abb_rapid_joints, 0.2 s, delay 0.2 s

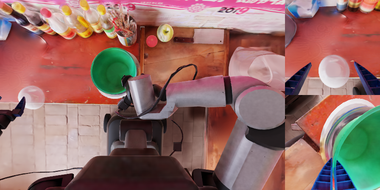R joints -105 -39 100 -114 104 -55 49, 321 10 132, 15 16 -98, 55 81 21, 3. L joints 68 77 25 -101 -13 -16 4, 235 571 130, 71 0 -71, 0 -100 1, 101. Camera 306 -4 827, -6 -5 -100, 1 -100 5
T_ROB_R: MoveAbsJ [-104.8,-39.0,100.1,-113.8,104.5,-54.6,48.7], vmax, fine, tool0;
T_ROB_R: g_MoveTo 2.7;
T_ROB_L: MoveAbsJ [67.6,76.6,24.8,-100.6,-12.7,-15.6,3.8], vmax, fine, tool0;
T_ROB_L: g_MoveTo 101.3;

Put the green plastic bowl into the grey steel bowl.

T_ROB_R: MoveAbsJ [-100.7,-36.9,100.9,-111.7,108.7,-53.9,49.5], vmax, fine, tool0;
T_ROB_R: g_MoveTo 0.0;
T_ROB_L: g_MoveTo 102.2;
